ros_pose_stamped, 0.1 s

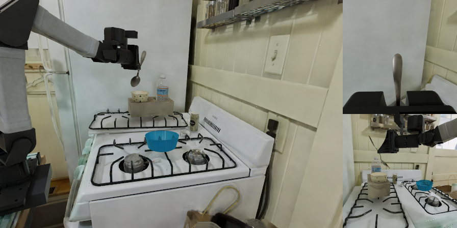R 434 306 300, 71 70 -6, 70 -72 -1, 6. Camera 175 -539 367, 44 84 -31, 89 -45 4
pose: {position: {x: 0.4343, y: 0.3058, z: 0.3001}, orientation: {x: -0.677, y: -0.272, z: -0.632, w: 0.261}}
gripper: {position: 0.0059}

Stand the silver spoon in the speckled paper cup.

pose: {position: {x: 0.4599, y: 0.3276, z: 0.3027}, orientation: {x: -0.654, y: -0.267, z: -0.656, w: 0.268}}
gripper: {position: 0.0000}
